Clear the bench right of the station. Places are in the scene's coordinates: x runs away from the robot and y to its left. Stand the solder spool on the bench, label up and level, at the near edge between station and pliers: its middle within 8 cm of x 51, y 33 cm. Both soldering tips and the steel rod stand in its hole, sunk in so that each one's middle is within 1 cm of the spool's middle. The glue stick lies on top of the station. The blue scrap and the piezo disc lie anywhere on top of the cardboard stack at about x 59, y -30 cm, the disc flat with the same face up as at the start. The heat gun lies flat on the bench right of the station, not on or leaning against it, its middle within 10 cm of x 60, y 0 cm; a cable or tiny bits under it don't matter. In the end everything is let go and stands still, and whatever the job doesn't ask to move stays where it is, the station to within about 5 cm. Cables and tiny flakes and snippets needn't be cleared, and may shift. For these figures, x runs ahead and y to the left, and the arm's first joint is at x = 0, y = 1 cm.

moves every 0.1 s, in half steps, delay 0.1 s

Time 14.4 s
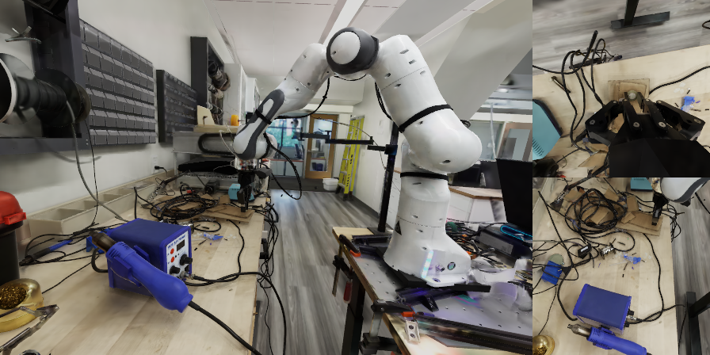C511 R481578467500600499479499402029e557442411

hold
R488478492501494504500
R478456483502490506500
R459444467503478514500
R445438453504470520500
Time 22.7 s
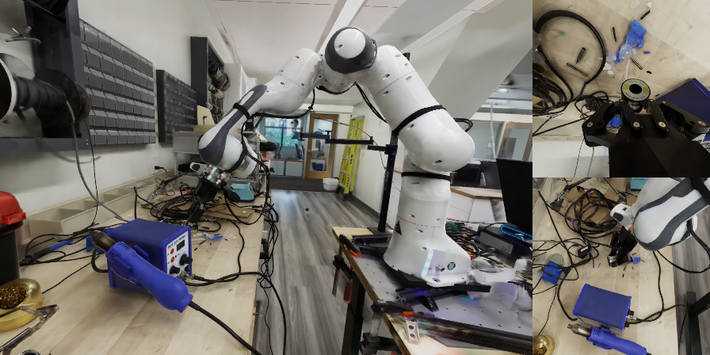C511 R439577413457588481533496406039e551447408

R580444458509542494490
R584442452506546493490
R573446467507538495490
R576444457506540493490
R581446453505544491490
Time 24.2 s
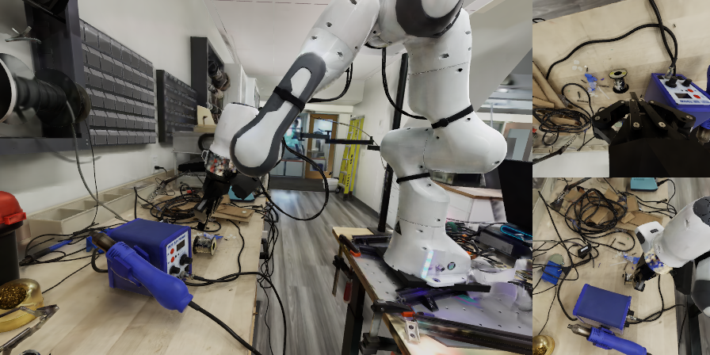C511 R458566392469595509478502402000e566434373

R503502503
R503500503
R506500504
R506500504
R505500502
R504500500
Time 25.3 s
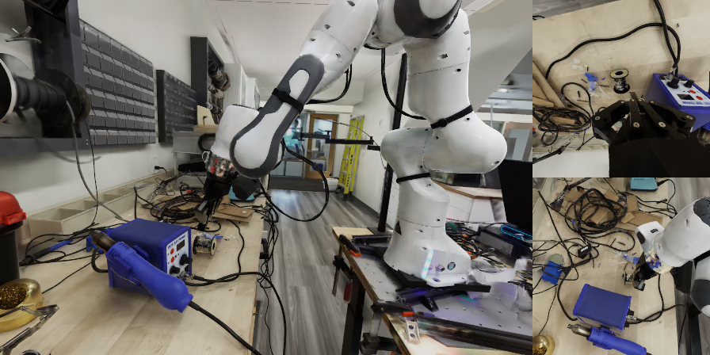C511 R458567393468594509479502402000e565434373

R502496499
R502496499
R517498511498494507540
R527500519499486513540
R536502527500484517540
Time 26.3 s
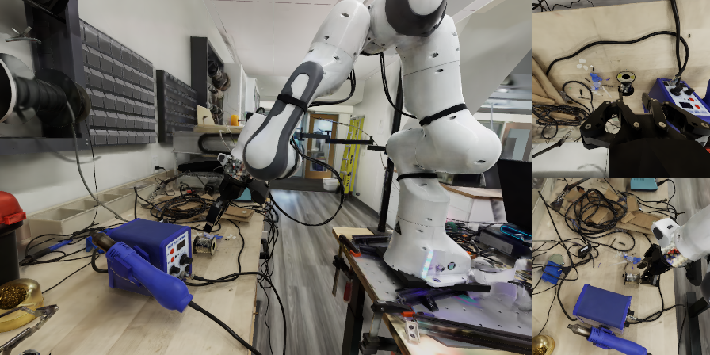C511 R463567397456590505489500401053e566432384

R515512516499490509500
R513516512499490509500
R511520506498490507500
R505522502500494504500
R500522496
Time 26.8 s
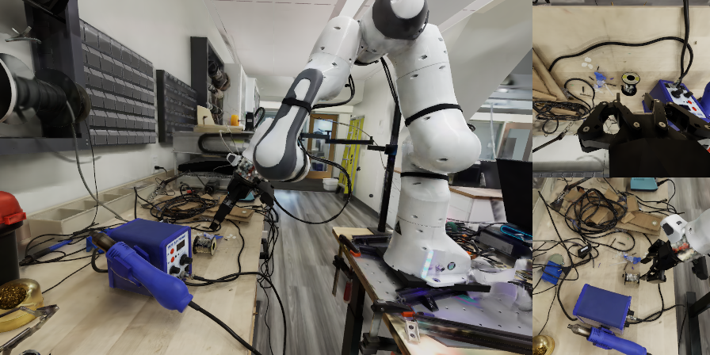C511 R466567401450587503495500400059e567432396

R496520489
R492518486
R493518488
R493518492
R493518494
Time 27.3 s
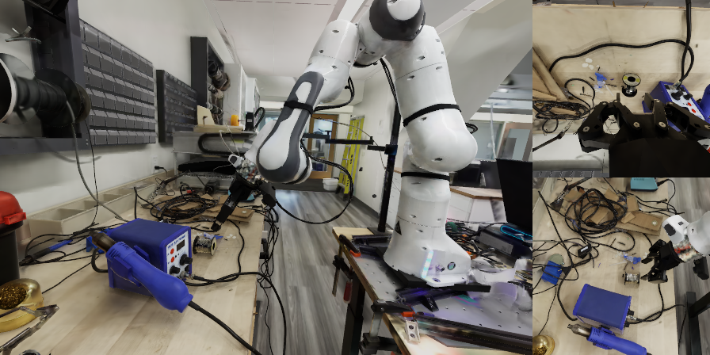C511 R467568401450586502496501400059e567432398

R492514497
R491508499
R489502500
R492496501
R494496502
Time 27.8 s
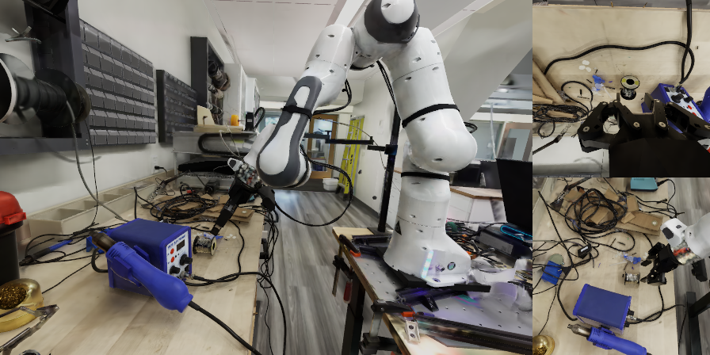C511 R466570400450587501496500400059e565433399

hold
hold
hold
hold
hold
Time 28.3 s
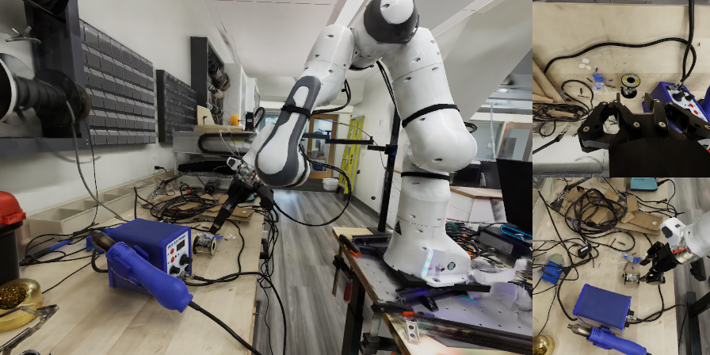C511 R465570400449586502496499400059e565434399

R503500497
R503500497
R503500497
R503500497
R503500497
R503500497
R503500497
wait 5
R494510502
R487524501
R479536502
R470546501
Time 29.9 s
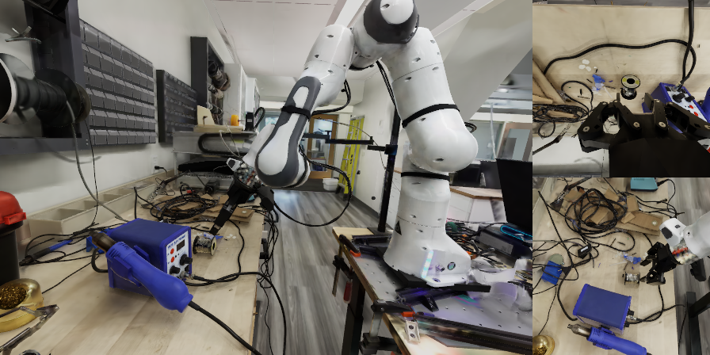C511 R466571400450587502496500400059e564434399

R461552500
R456554502499498503500
R452558504
R449560507502498506500
R452554508502498506500
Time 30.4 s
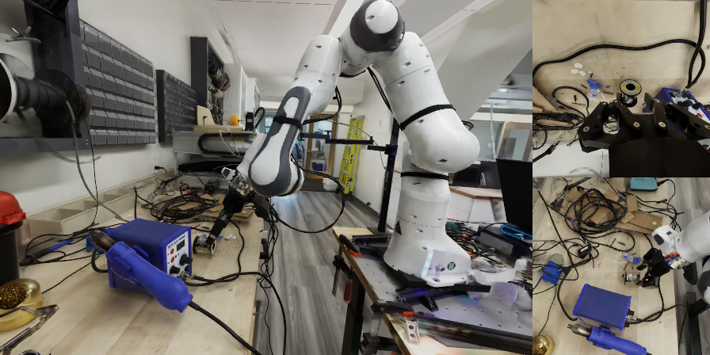C511 R463578399452588500496498400059e558439400

R455550507505498507500
R461536505505498507500
R468526506505498507500
R474516506505498507500
R479508506505498507500
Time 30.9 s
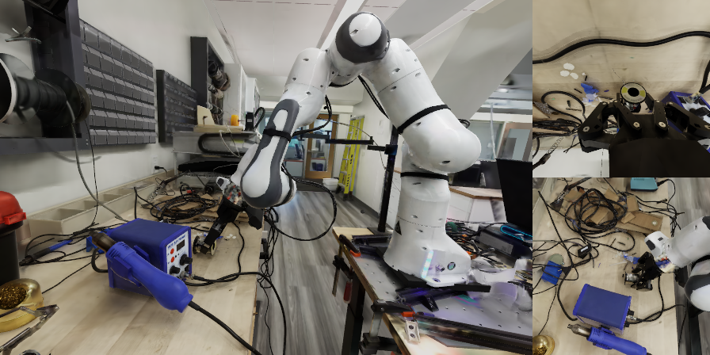C511 R459585399452588500496497400059e552445402

R481506507505498507500
R483504507505498507500
R483506507505498507460
R487508505504498505460
R490508502501498504460
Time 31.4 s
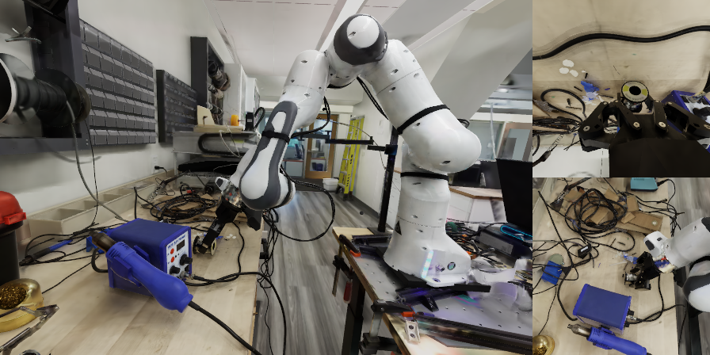C511 R457585400451587501496499400051e551446402

R494504500501500502460
R497502499500500500461
R500502500499500498461
R502502499499500498461
hold
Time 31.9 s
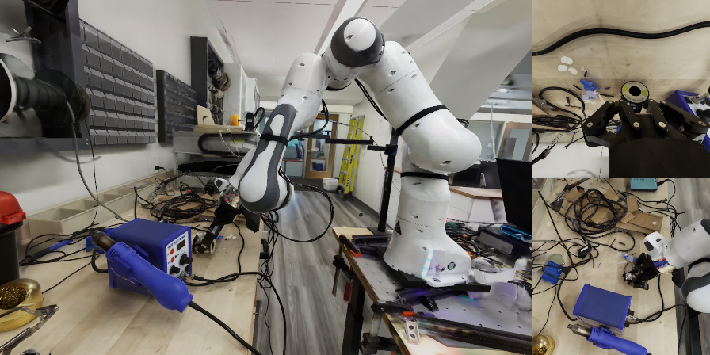C511 R456586401449586501497500400039e550447401

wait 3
R508476488
R517450478
R538434459498510490490
R553424454498516484490
R553418454499516486490
R555420453499518486490
R556426461494520485490
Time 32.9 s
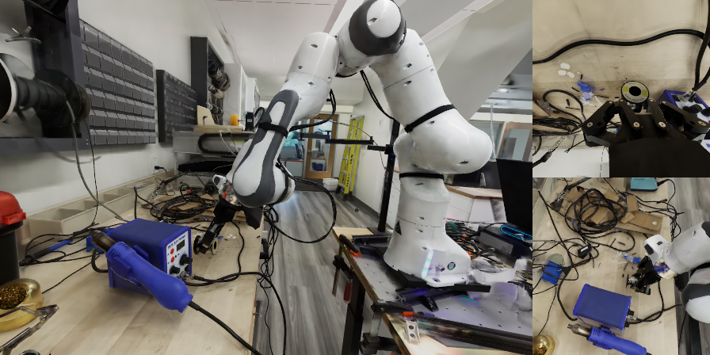C511 R460582395456590504492501400039e554442388

R564440471493526481490
R561448476493528481490
R571448461489534478490
R579452450487538473490
R587452442485542467490
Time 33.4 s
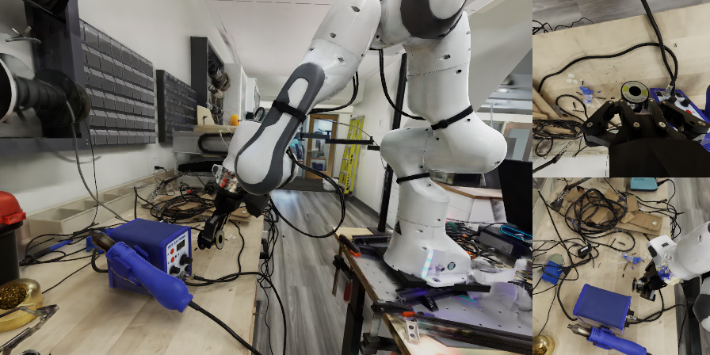C511 R466574388468595508480502402039e565436368

R590454434482544464490
R591458432479546463490
R589460431477548464490
R580460430475548465490
R575460428473546465490
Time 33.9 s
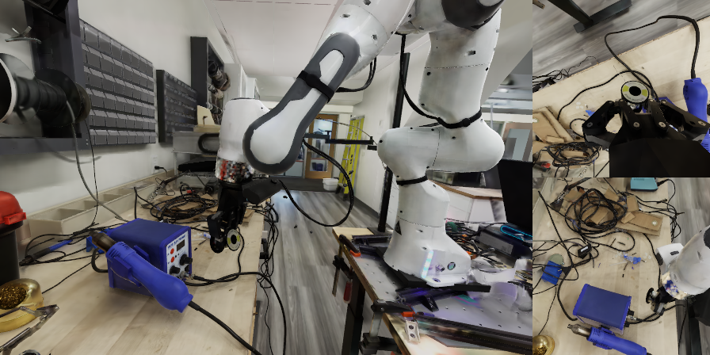C511 R479569375491599506456501410039e576432363

R569460424472546466490
R566462421472546466490
R560462412468548467490
R557464405466548468490
R550468397465548471490
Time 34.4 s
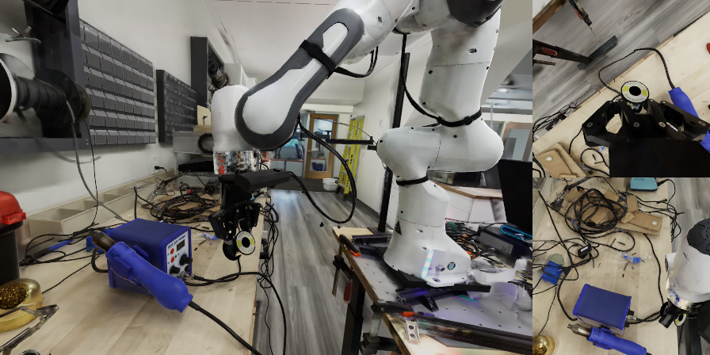C511 R489565362511599492435501424039e579430365

R545470396463548472490
R538472395461548472490
R531472398461548472490
R521474399460548475490
R513478401460548475490
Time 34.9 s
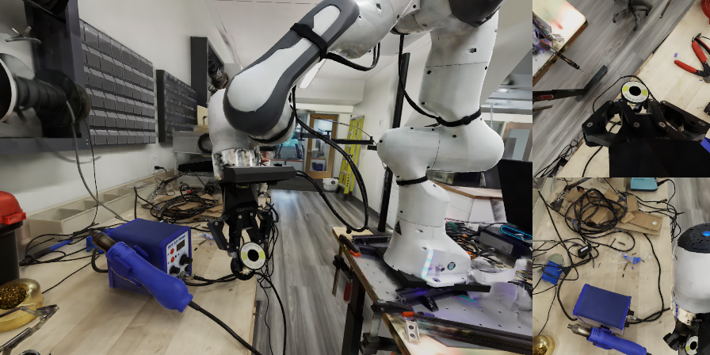C511 R496563343520593468418498443039e578430365

R502486402461548477490
R496494403461548477490
R487504406462548479490
R481510407460546479490
R474518411460546481490
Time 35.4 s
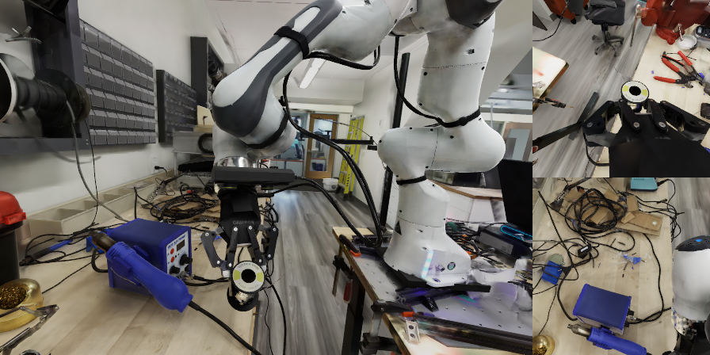C511 R496563325517580442406496467039e575432363

R467524416459544484490
R461532427456544487490
R455538434457542489490
R460548447463536493490
R467550459468530495490
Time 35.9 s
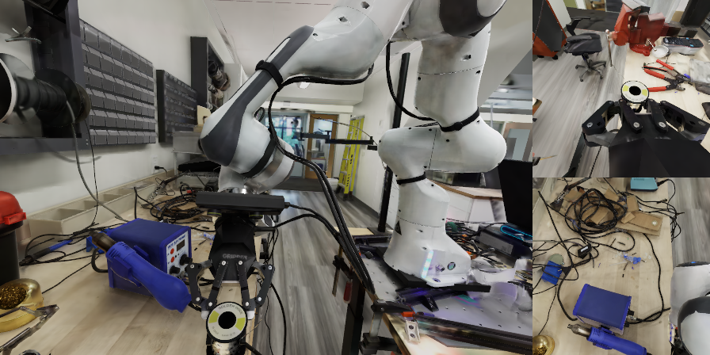C511 R490569309503562422400497493039e568439357

R477546468474524495490
R483530479479518495490
R486522486485512495490
R488514492490510495490
R491508495492508497490
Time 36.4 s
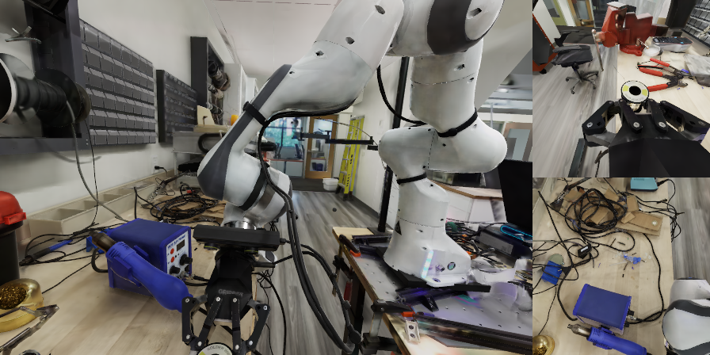C511 R487580304495553416400497504039e561448352

R494506496492506497490
R497504497492506497490
R497504499491506495490
R496506500491506495490
R496504500491506495490
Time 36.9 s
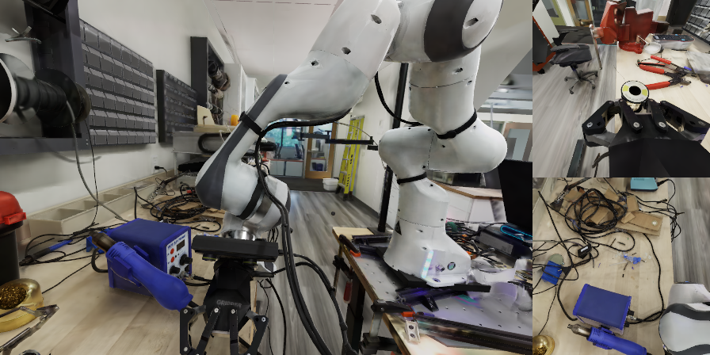C511 R487584303495553415400497504039e559451350

R496498500492506497490
R496492500494506496490
R498492501494506496490
R499492503494506496490
R499492503494506496490
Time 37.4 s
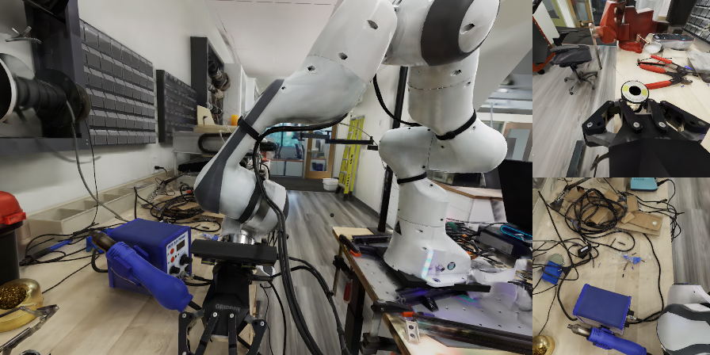C511 R486585302495552415400497504039e558452350

R500492504496506495490
R500492504497504497490
R501492502
R503492501
R504492499
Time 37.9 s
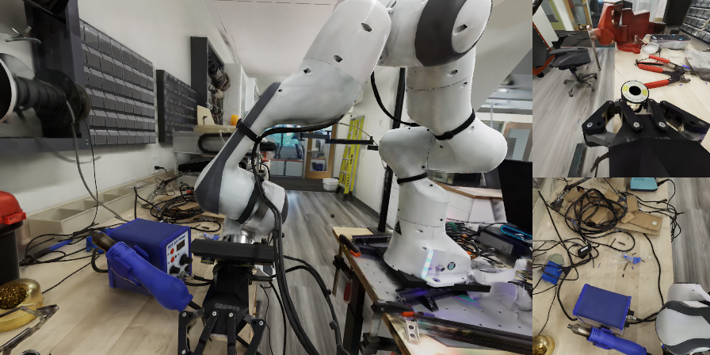C511 R486585303494551414400498506039e557452351

R506492498
R506492498
R504496499
R504498500
R504502500
R503504503
R503504501
R501506502
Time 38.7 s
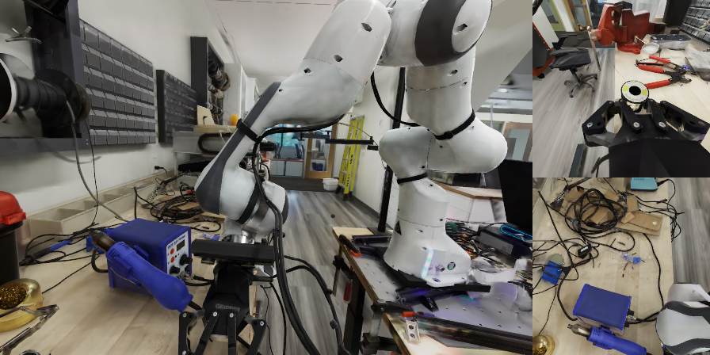C511 R486585302494550414400499507039e557452351

R501504502
R501506502
R501504504500502500529
R501504504500502500529
R501504504500500500529
R501504504502500499522
R503504503502500499513
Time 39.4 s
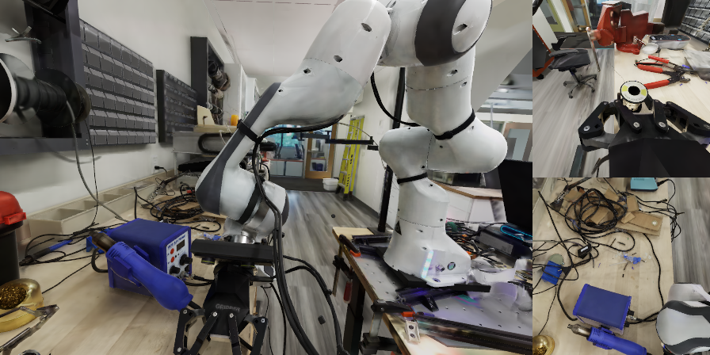C511 R486585302493550414400499508060e557452351

R503504501
R504492509
R505478519
R506452536
R505428552
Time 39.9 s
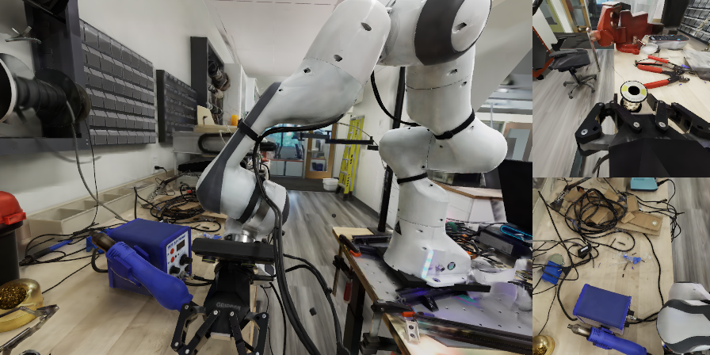C511 R486584303493550414400499508069e557451352

R508410564
R510400569
R512424551
R514454531
R514482514
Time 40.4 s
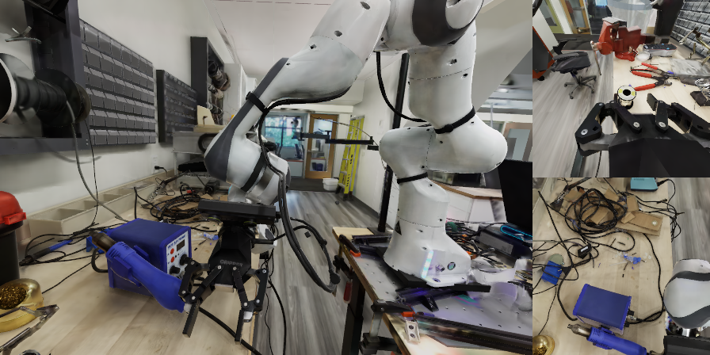C511 R485570312491549413400498509069e562442360

R516502507505496496500
R510510505506494498500
R508510503506494498500
R503506503506496498500
R499504503
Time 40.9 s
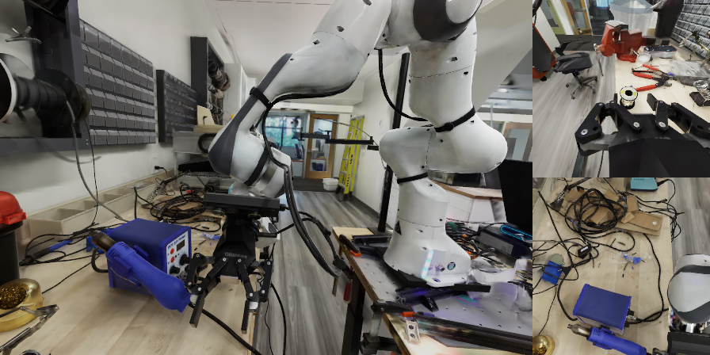C511 R487568314493549413400499508069e563440362

R496502501
R494502500
R493502498
R493502498
R496502500
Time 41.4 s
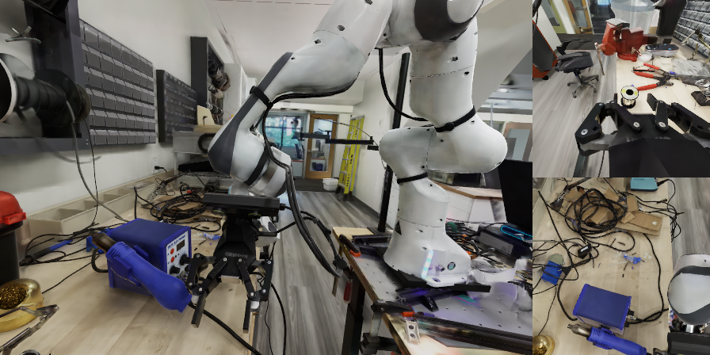C511 R487568314494550414400500507069e564440362

R496504501
R498504501
hold
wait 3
R499492526506488500460
R499480552513476499460
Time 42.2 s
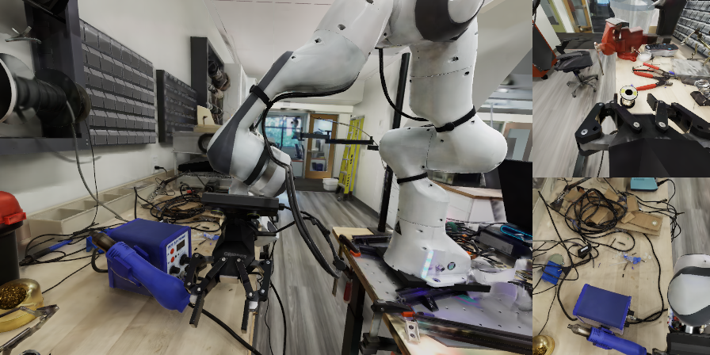C511 R487568314494551414400499506068e564440362

R498468576518466502460
R496458588518460502470
R502458566509468501480
R507456566506468500489
R514460570509464501500
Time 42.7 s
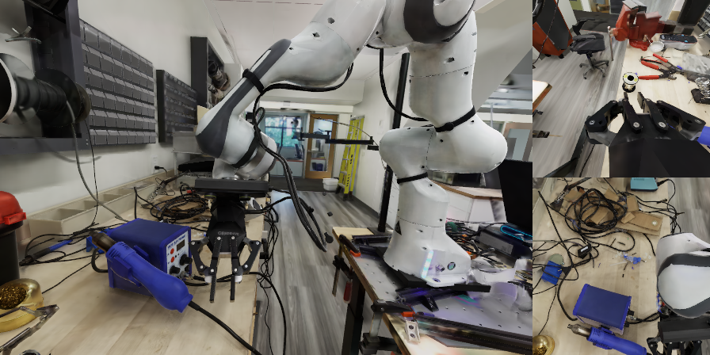C511 R486566328510563423401498486027e563439364

R516466556506470500500
R509462561507466502500
R507462568507464502500
R507466557504468500500
R500468566506466504500
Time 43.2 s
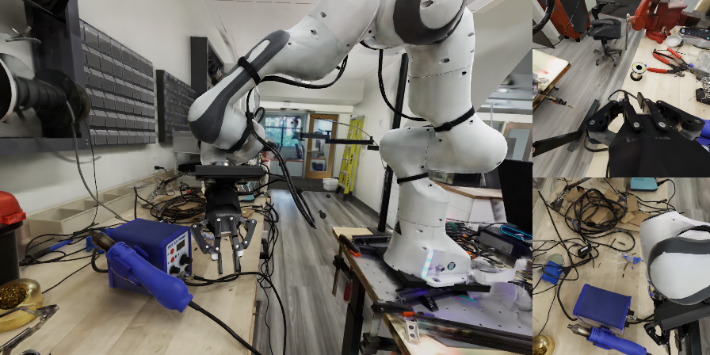C511 R486562341523572434406500466026e562439367

R499472574507460506500
R500478560504464505500
R494480567504462505500
R491484575507458506500
R494490562503464503500
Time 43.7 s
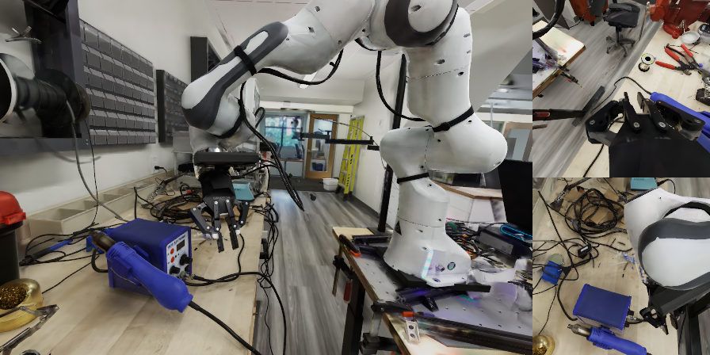C511 R484558354531579447414499449026e561439369

R488490567504460505500
R482492574507456506500
R485494562504462505500
R481494566504460505500
R476496570505458507500
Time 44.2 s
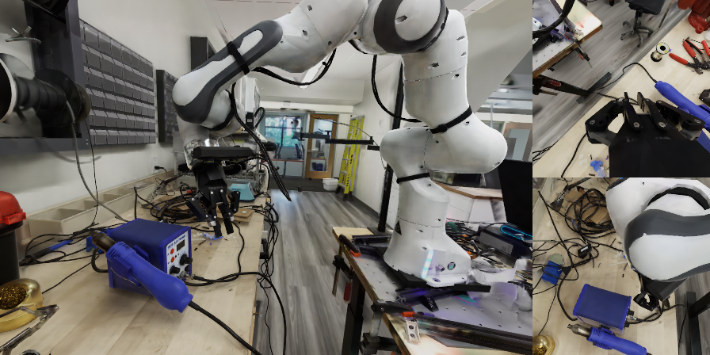C511 R479557367535585462427499432026e558441369

R482496559501464504500
R475498563502460506500
R469500570503456507500
R476500559501462504500
R468504562501460508500
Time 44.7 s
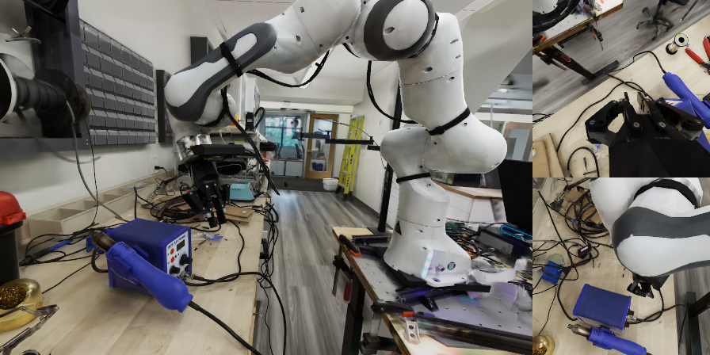C511 R473556378535590476443500418026e555444369

R462506567502458510500
R468508555501464508500
R459512561502462510500
R453516566501458513500
R460516557500462511500
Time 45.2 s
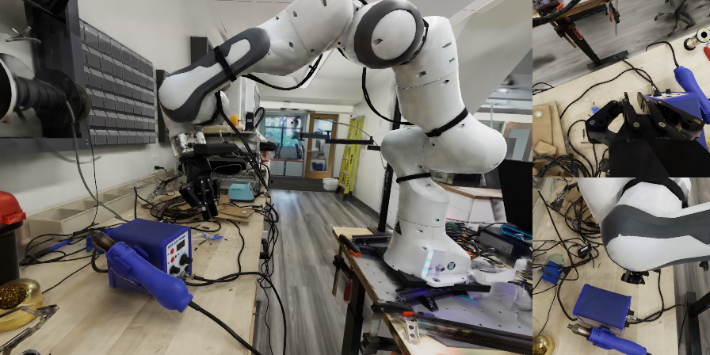C511 R465556389532594487461501408026e552447370

R454520559498460512500
R449522561499456513500
R459522548497462510500
R454526552498460512500
R448530555496458512500
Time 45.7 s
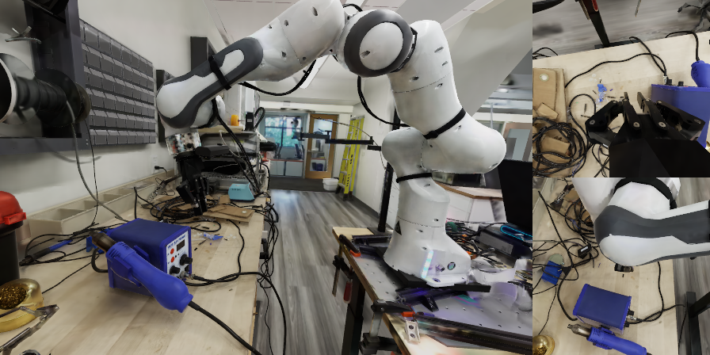C511 R456557400524597497482501402026e548450371

R458528547495464510500
R453534549494460511500
R447540551494456513500
R456536541494462511500
R460546539494464511500
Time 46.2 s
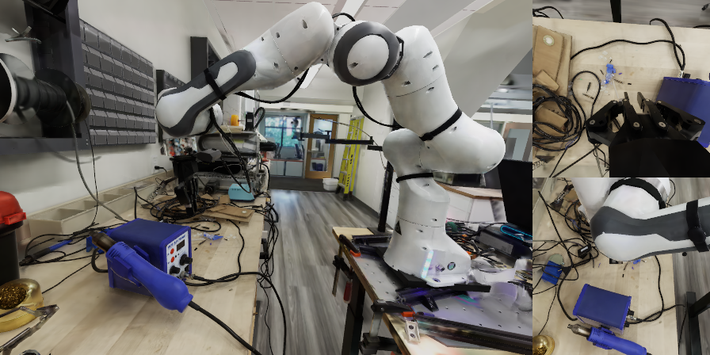C511 R446561409514599502503502400026e545454374

R464550535491464510500
R467552530491466510500
R475546525490472508500
R482544515490476506500
R490542506489478504500
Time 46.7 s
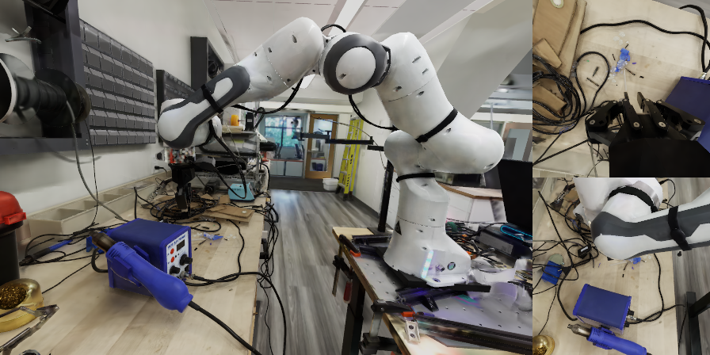C511 R439567415506600505521503402026e542457377

R494540500487482505500
R496538500487484505500
R500538500487484505500
R503536501486486503500
R506536500486486503500
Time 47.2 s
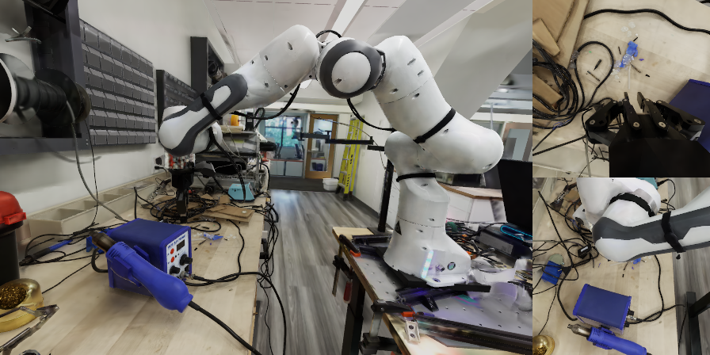C511 R437571417502600504529504404026e540459378

R508534499488488503500
R509530496488490503500
R511524496489492500500
R513520495489494500500
R513518495489496500500
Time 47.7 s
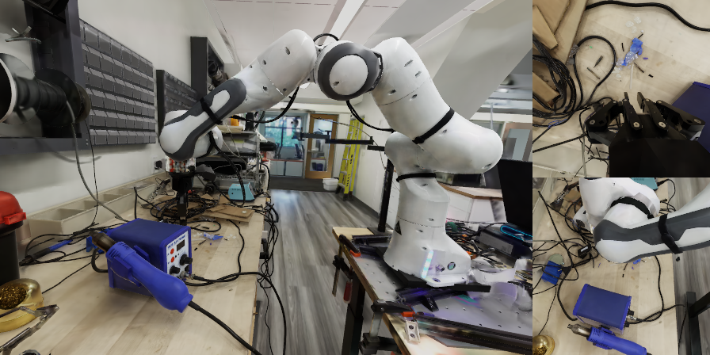C511 R436574417500600504533503406026e540460379

R513516495489496500500
R513518495489496500500
R512514497489496500500
R510510498494498500500
R506502498
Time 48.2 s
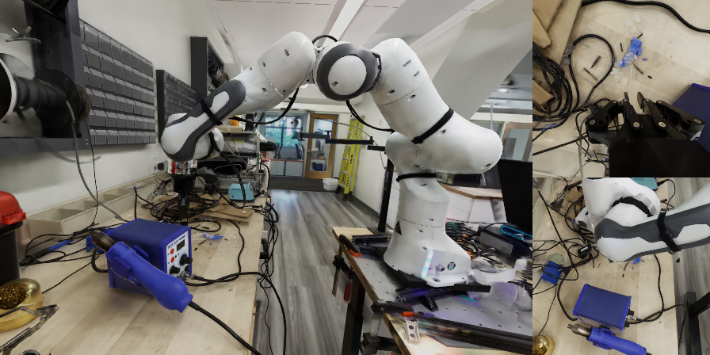C511 R437576417500600500535500406026e539460380

R503498497
R502494493
R500494496
R501494497
R502494499
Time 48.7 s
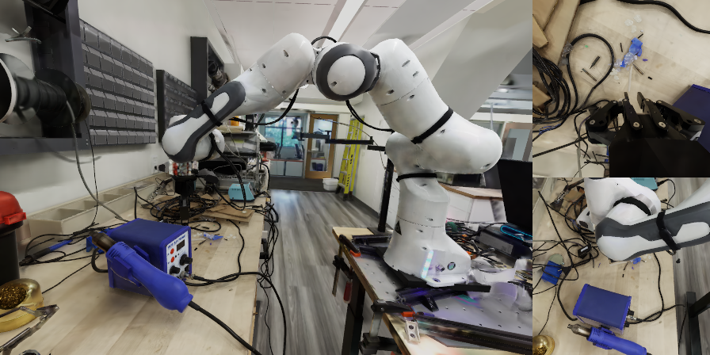C511 R437577417500600499535499406026e539460381

R502494499
R504496499
R504498499
R504500499
hold
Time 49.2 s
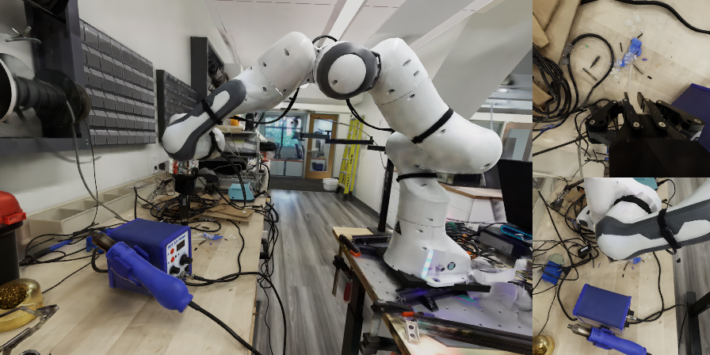C511 R437576417500600499535499406026e540460381

hold
hold
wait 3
R511512506
R521524511
R531536514500504500500
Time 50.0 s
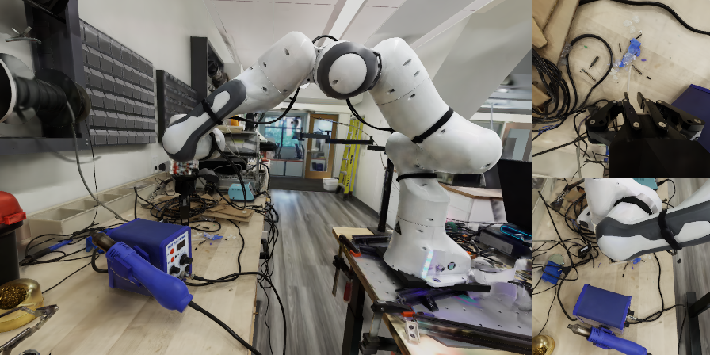C511 R438577416500600499535499406026e540460381

R536542514
R536542510
R532540505498502501500
R522528500
R511526496
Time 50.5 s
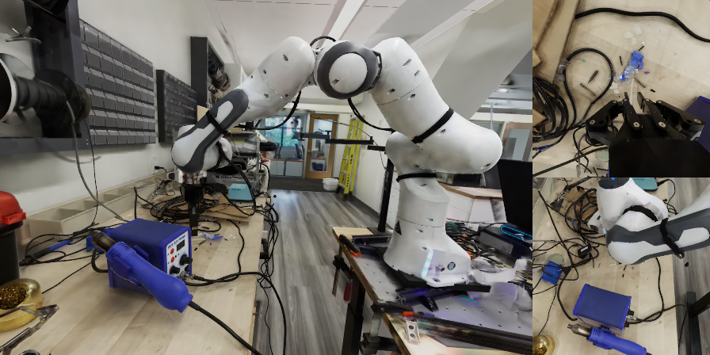C511 R445584420502600500532499405026e540460381

R502522495
R496520495
R494522496
R490524497
R491522499
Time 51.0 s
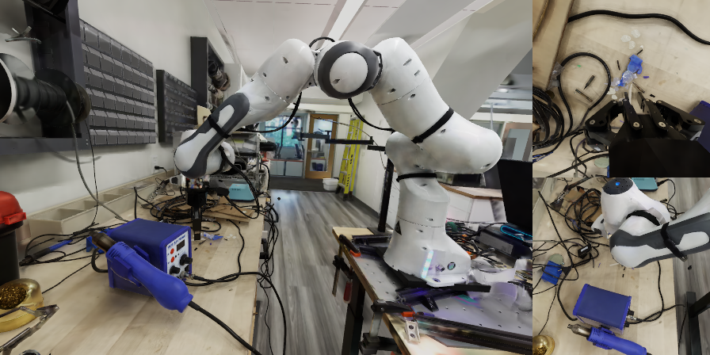C511 R447587419502600500532499405026e540460380

R490522502
R488524503
R487524505
R487526505
R487524505
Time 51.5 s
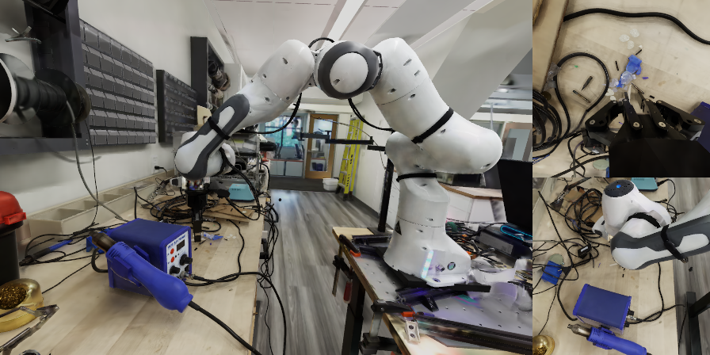C511 R447588418502600500532499405026e540460380

R487522505
R485520506
R485518506
R487516505
R487512505
